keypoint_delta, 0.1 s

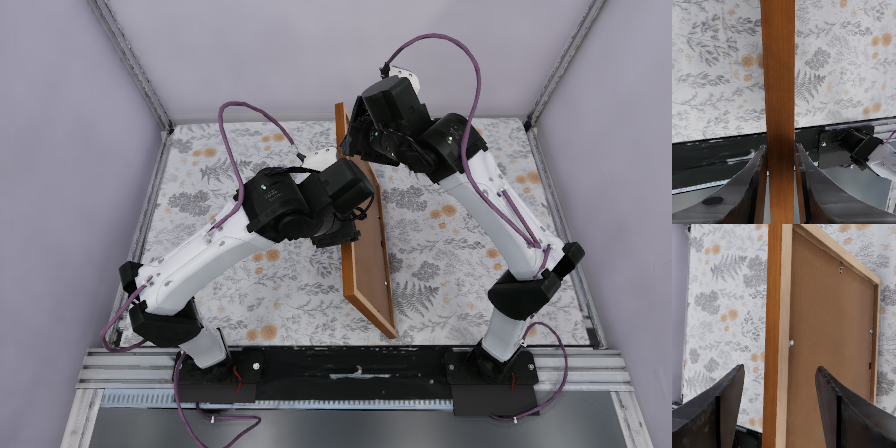R 33 586 497, -31 60 74, 91 40 6, 55. L 4 634 338, 25 82 52, 95 -32 3, 20. Camera 959, -2 87 49, 100 2 0

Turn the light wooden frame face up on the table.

R499501502498499500506503499 L512501516449492532485475533
